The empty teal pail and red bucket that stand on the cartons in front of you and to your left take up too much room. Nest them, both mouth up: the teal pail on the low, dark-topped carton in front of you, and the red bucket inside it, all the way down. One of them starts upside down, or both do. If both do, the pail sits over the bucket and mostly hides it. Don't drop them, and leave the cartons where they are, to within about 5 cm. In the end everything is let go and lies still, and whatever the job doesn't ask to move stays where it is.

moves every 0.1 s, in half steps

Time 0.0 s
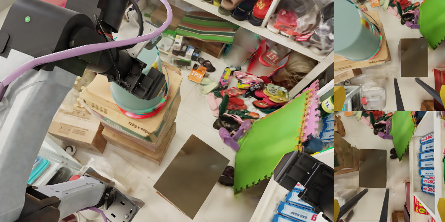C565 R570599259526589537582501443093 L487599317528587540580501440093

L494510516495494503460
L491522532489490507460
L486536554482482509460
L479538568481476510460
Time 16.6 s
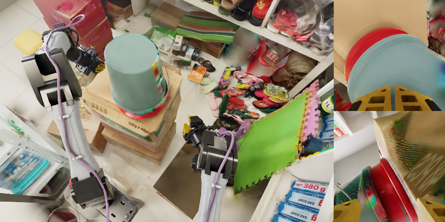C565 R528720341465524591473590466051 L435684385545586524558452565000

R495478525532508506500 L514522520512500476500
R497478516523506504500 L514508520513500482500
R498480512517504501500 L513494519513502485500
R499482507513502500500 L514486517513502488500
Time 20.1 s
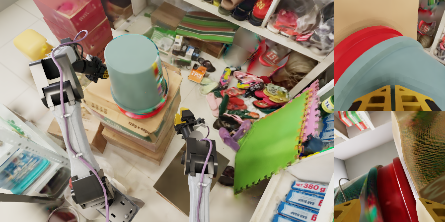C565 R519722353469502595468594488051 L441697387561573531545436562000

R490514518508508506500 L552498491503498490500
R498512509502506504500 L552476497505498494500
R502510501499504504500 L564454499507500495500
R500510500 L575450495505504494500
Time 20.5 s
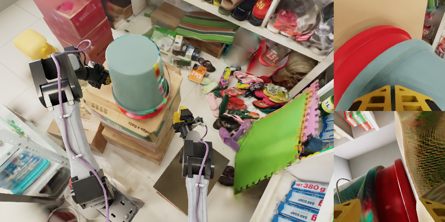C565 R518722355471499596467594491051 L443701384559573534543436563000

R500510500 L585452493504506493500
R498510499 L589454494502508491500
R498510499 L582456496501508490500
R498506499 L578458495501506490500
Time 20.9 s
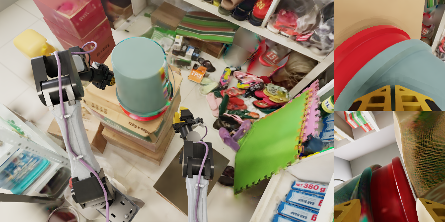C565 R519723355472499596466594491051 L448700382559573535543435563000

L573460494501506490500
L569460493501506490500
L566462496499508492500
L566462493499508492500
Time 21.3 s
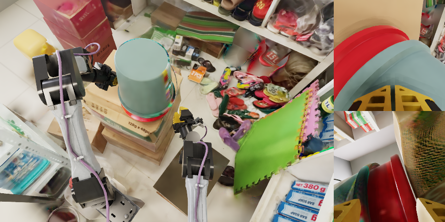C565 R518723355472499596466594491051 L451700381559573536543435563000

L567462492499508492500
L569462490499508492500
L563464493498508490500
L559464495498508490500
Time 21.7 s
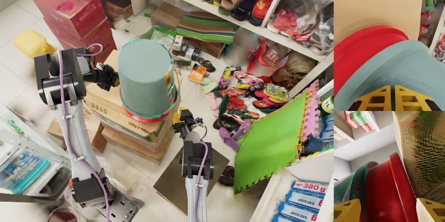C565 R518723355472499596466594491051 L453699381559573536543435562000

L552464497498508490500
L551466496498508490500
L551464496499508492500
L551464496499508492500
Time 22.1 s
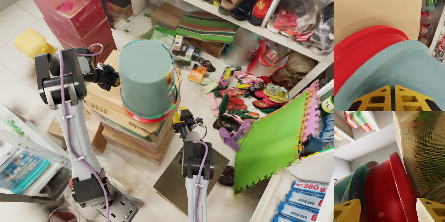C565 R518723355472499596466594491051 L454699380559573535543435562000

L547466498499508492500
L538468498499506492500
L528472498499504492500
L518474497499502492500
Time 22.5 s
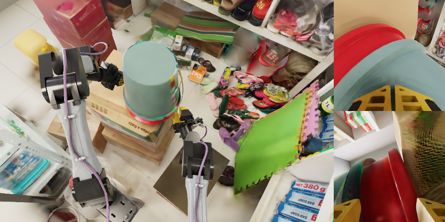C565 R518723355472499596466594491051 L458698380561572534544434561000

L511478499500502494500
L508484499
L506492500
L504498498
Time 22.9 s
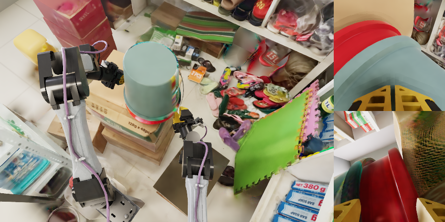C565 R518723355472499596466594491051 L459695380562571533543434561000

hold
hold
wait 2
R489518507492500501500 L483496514505498491500
R480536514487500502500 L463494529509496484500
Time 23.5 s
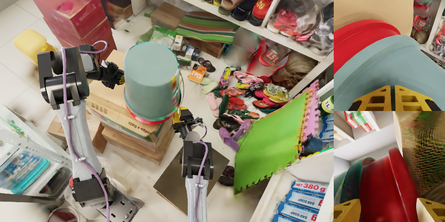C565 R518723355472498596466594492051 L459695380563570533542433561000

R469536521485500503500 L450490544516492472500
R464542524477502502500 L432500552521488466500
R470542519475500502500 L423524545520484461500
R469542518475498502500 L420536542520482461500
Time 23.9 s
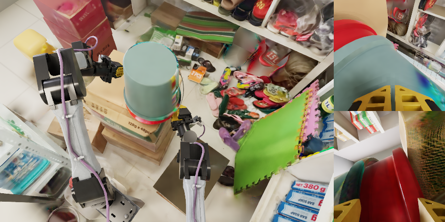C565 R517722357476495597466594496051 L457688386577551539525421556000

R469532515475494502500 L429528547524480463500
R467522514473492501500 L438516555530482465500
R467510514473490501500 L441508555531482469500
R467494514476488501500 L440510552532482472500
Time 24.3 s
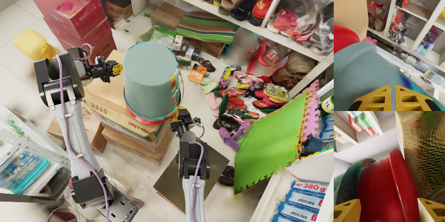C565 R516723356477497597465594494050 L455687391584530546503414551000

R466470521486478498500 L437514546528480476500
R465450526494468498500 L438518536525480479500
R462434526501460496500 L442524525520482488500
R458418528505454494500 L446526514515482497500
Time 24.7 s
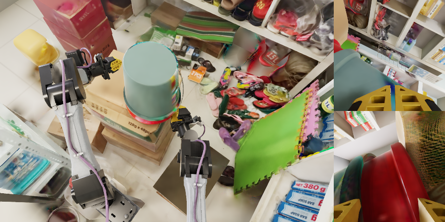C565 R516720356470498595467594491050 L453685396585515550490411544000

R454408529512452492500 L448528509512484502500
R450402528515452492500 L449532507509482505500
R443400530519450490500 L451538505508482506500
R439396535522452490500 L448544506506482508500
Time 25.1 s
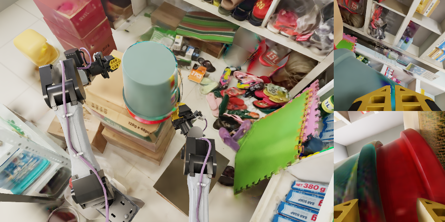C565 R514714356457494590470595492050 L451684396585512551488410542000

R441400536521458491500 L454542505506482508500
R439408532522458490500 L468530507506486508500
R441414529520460488500 L487508512509490508500
R444420529520462488500 L498494514509496508500
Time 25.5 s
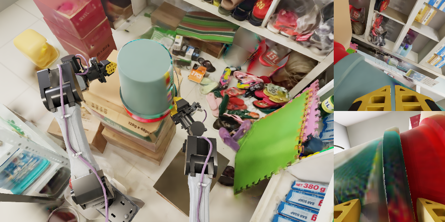C565 R511708359446488583474597497050 L446690396582513556487410541000

R448436519516466487500 L502492510506498505500
R449446514514466486500 L503496505
R457458511512472486500 L503494503
R463460510514472486500 L502494501
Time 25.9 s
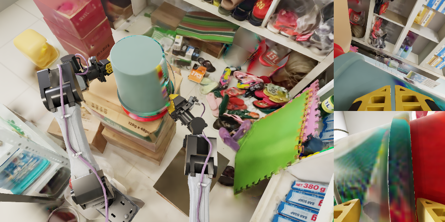C565 R506703359434485574480598502050 L446690397581514557487409540000

R465460510517474486500 L503496500
R469464508516476487500 L503494500
R475466508513478488500 L503496500
R479468509509482489500 L503496500
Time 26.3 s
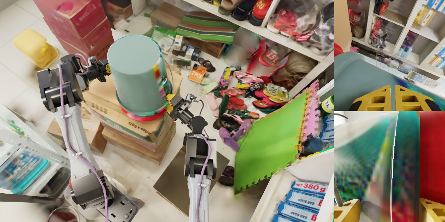C565 R503702358428484567484598507051 L446690397581514558488409539000

R484468513506486492500 L503496500
R487470515505490494500 L502496501
R489470517504494495500 L503496500
R490472518503494497500 L503496500
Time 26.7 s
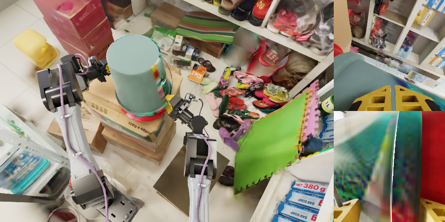C565 R503702358425484565485599508051 L446690397581514558488409539000

R492470519503496497500 L503496500
R492472519503496497500 L502496501
R493476518 L502496501
R494476516 L502496501
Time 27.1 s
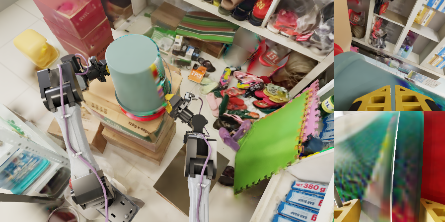C565 R502701358424484563486599508051 L446690397581514557488409539000

R496478515 L502496501
R496478515 L500496500
R496480515 L500496500
R497480513
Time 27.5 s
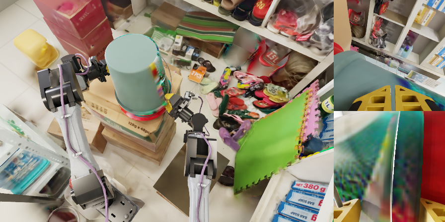C565 R502700359423485563487599508051 L446690397581514557488409539000

R497484510 L500496500
R498486506
R500488503
R502490501
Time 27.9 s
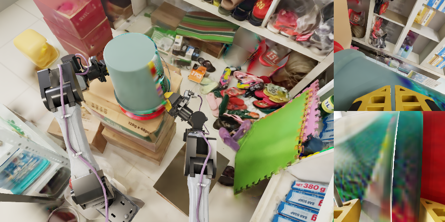C565 R501699360423485562487599507051 L446690397581514557488409539000

R502490501
R503492500
R503492500 L500496500
R503494500 L499496502
R503494500 L500496500
R503496500 L500496500
R503496500 L500496500
R503496500 L499496502
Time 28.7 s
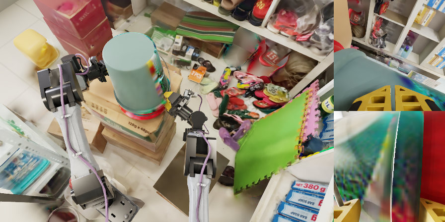C565 R501699360423485562487599507051 L446690397581514557488409539000

R503498500 L499496502
hold
R504500498 L500496500
R504500498 L499496502
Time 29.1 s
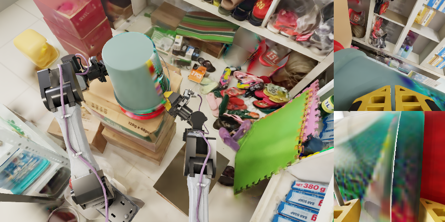C565 R501698360423484562486599508051 L446690397581514557488409539000

R504502498
R504502498
R504502498
R506512500
R507524498498500499500
R510536495497500495500
R512552492494500495500
